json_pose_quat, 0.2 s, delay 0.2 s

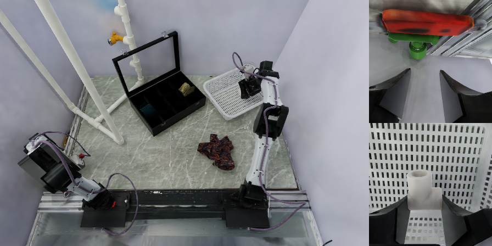R 554 -384 69, 46 28 -84, 53 -85 1, 47. L 82 557 59, -34 19 -92, -84 -49 21, 48. Camera -156 -20 969, 50 -2 -86, -1 -100 2
{"right": {"position": [0.554, -0.384, 0.069], "rotation": [0.075, -0.922, -0.266, -0.270], "gripper": 0.047}, "left": {"position": [0.082, 0.557, 0.059], "rotation": [0.006, 0.841, -0.504, -0.198], "gripper": 0.048}}

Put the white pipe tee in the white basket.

{"right": {"position": [0.557, -0.383, 0.057], "rotation": [0.075, -0.921, -0.268, -0.272], "gripper": 0.002}, "left": {"position": [0.081, 0.561, 0.040], "rotation": [0.006, 0.844, -0.501, -0.190]}}
